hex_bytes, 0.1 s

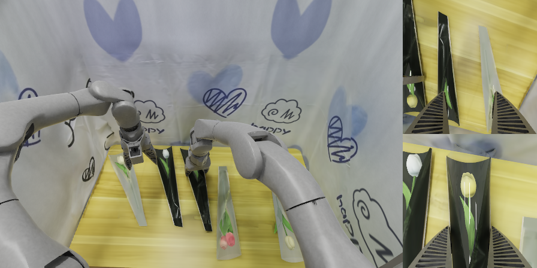R -30 913 674, -7 96 27, 98 2 19, 76. L -242 758 603, -3 99 12, -96 0 -26, 94. Camera 937, 0 70 72, 100 1 0

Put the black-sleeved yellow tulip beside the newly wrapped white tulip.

7F481A7397E980786B613800800800800800800362
